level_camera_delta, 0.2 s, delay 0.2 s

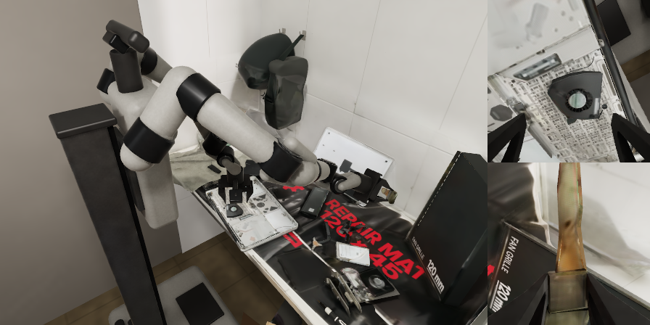R 461 626 734, 89 45 4, 40 -83 39, 33. L -27 721 814, 2 100 -1, -100 2 -4, 74. Camera 802, 0 56 83, 100 0 0

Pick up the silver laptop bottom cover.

R529498538501500500486 L528463533500496491501
